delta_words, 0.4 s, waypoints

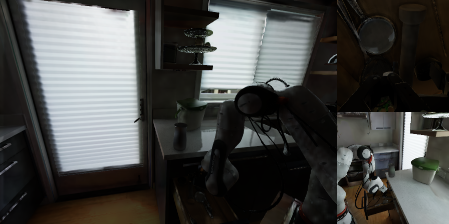R 192 689 696, -20 92 34, -95 -26 14, 50. Camera 475, 1 29 96, 100 -3 0

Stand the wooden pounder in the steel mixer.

R left 17 down 68 away 21 tipnear 1 ccw 1 close 1
